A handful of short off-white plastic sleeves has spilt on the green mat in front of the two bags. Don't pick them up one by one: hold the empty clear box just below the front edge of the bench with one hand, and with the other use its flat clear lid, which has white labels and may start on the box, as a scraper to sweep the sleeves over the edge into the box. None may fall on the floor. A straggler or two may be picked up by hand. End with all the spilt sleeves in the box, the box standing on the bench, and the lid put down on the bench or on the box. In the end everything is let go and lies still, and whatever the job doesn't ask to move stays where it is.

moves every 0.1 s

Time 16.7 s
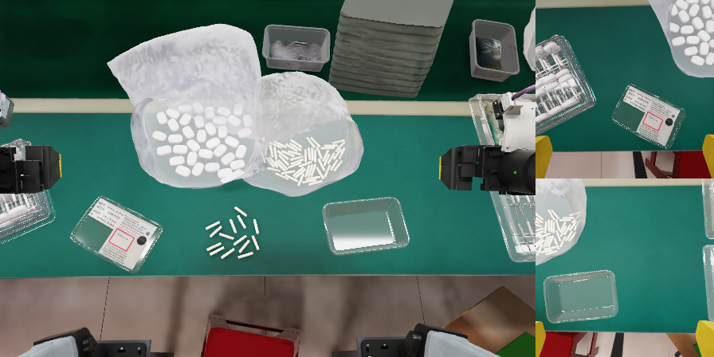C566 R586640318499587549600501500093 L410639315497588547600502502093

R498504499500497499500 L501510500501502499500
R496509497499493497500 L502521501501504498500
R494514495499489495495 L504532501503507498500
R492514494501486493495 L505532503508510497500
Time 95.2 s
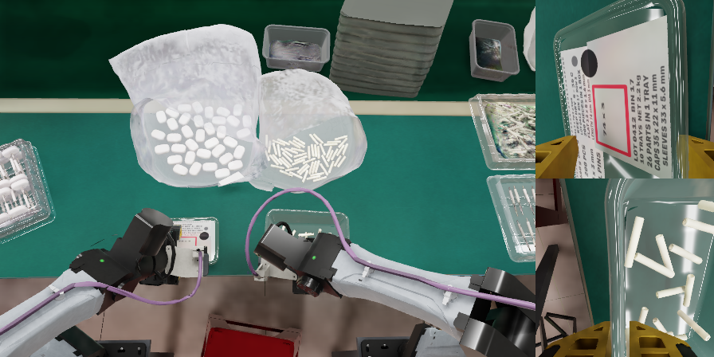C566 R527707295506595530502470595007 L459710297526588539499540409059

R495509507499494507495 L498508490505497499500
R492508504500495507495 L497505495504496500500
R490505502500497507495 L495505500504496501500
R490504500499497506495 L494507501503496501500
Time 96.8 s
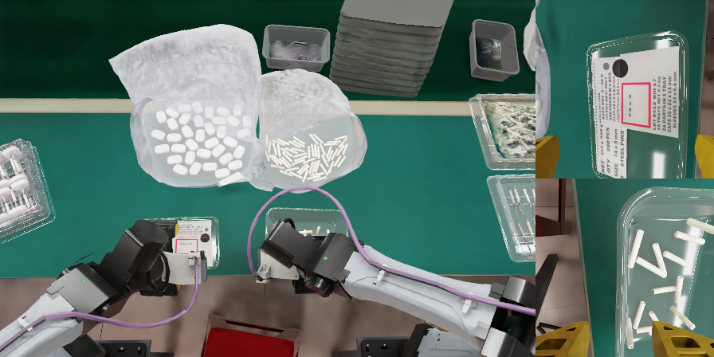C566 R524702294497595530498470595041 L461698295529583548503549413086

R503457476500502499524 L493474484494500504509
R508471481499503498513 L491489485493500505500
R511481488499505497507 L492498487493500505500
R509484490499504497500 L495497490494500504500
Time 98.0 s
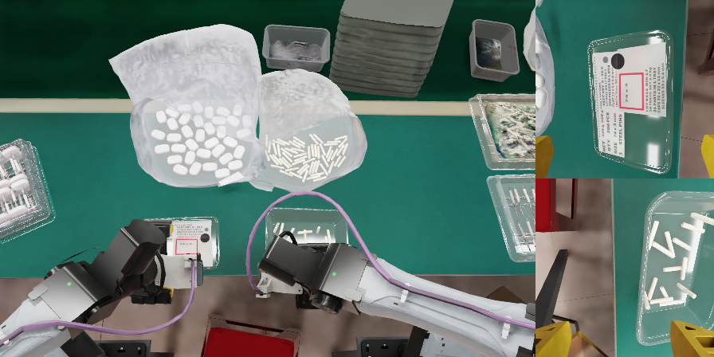C566 R525692286498596528499472596059 L459692292526586544502545411091

R501488500502502501500 L500497498
R503493500
R503497501
R502500502
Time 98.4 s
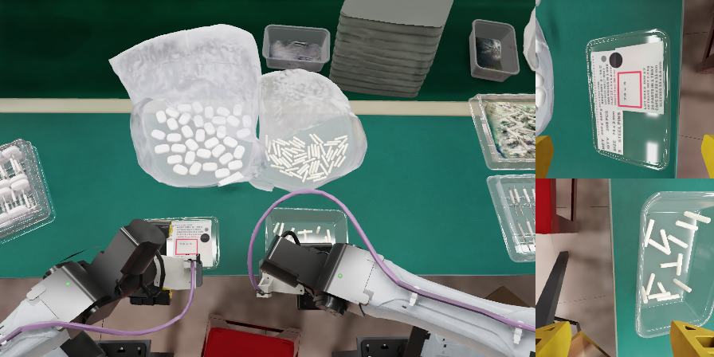C566 R525690286498596528500472596059 L458692291525587543501544410091

R500500502
hold
hold
hold
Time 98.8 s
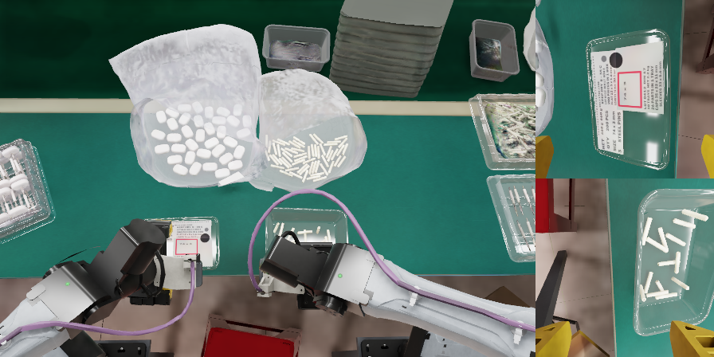C566 R525690286498596529500471596059 L458692291525587543501544410091

hold
hold
hold
hold
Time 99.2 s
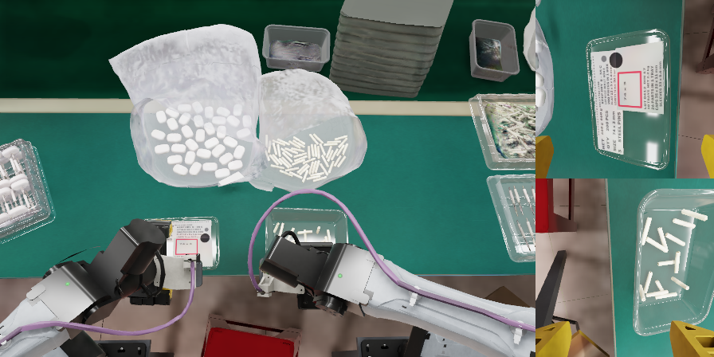C566 R525690286498596529500471596059 L458692291525587543501544410091

hold
hold
hold
hold
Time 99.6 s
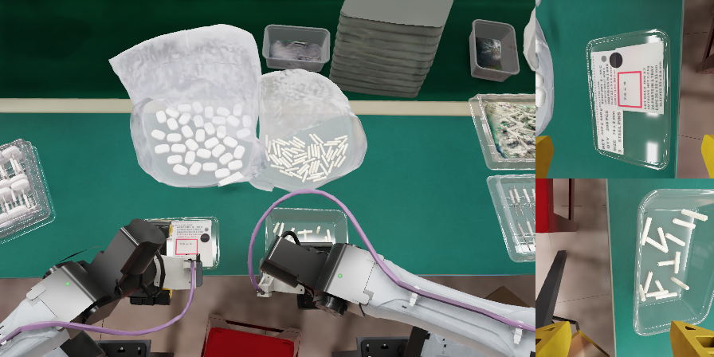C566 R525690286498596529500471596059 L458692291525587543501544410091

hold
hold
hold
hold
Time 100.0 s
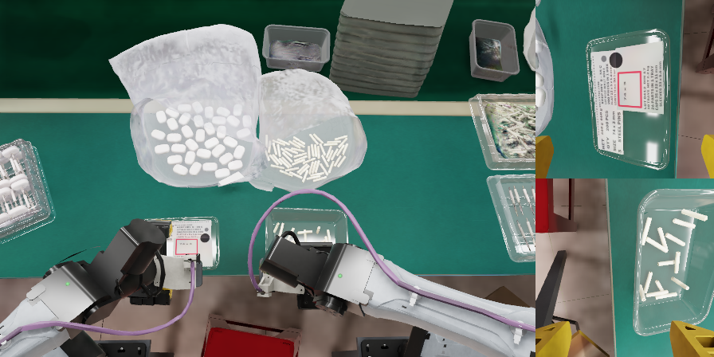C566 R525690286498596529500471596059 L458692291525587543501544410091

done
